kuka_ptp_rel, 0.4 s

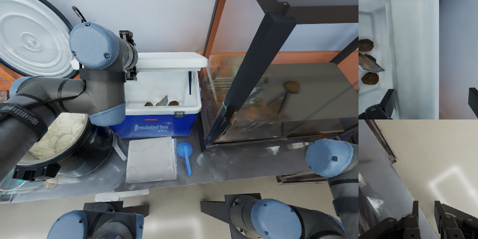R joints -105 -52 -135 -89 71 105, 140 -570 384, -17 -30 -94, -87 50 0, 22. L joints -96 -79 -117 -29 95 -95, 538 131 550, 72 0 -70, 70 0 72, 88. Camera 71 -1 942, 47 -5 -88, -5 -100 3

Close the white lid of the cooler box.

R: GRIP(22.3)
L: PTP_REL {A1 -0.26, A2 1.08, A3 -5.31, A4 6.42, A5 0.25, A6 0.02}
L: GRIP(87.3)
